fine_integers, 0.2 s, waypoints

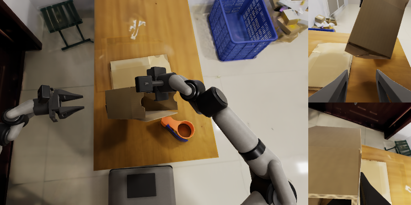R 516 -32 281, 18 78 -60, 94 5 35, 3. L 487 174 236, 15 -96 -24, -99 -16 3, 38. Base. Camera 275 -45 848, 31 -5 -95, -6 -100 4
51624,-3218,28082,-15651,-19636,-11323,271,48689,17396,23599,15296,-12680,11669,3757,0,0,0

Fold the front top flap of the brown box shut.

50579,-1375,27118,-16364,-20602,-9761,0,47179,18944,23428,15716,-12617,11739,4664,0,0,0
